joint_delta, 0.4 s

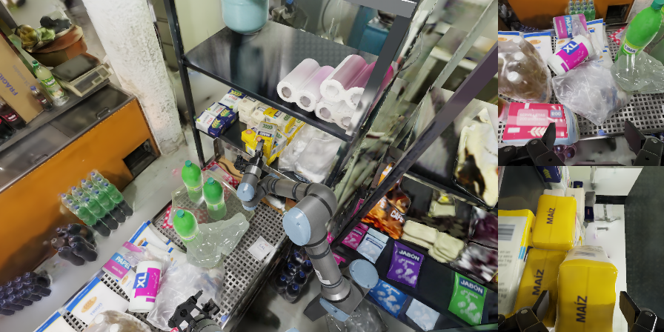R joints 82 -51 92 -215 -148 -85, 696 -440 321, 40 -91 -6, 3 -5 100, 88. L joints 72 -127 112 -103 -81 -15, 374 313 418, 49 1 -87, -1 -100 -1, 87. Camera 178 274 1341, 38 -45 -81, -76 -65 0

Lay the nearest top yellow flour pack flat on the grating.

R497501496499503500460 L500500500500500500501
